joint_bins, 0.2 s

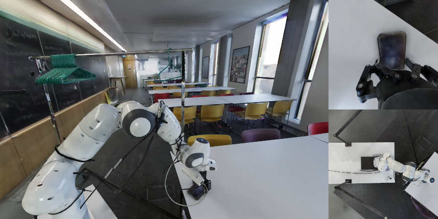R joints -27 45 5 -104 -5 149 -8, 597 -239 0, 1 1 -100, 20 98 1, 88. Camera -22 -540 721, 70 66 -29, 68 -73 -3

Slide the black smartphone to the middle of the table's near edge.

131 128 127 127 129 129 134 255
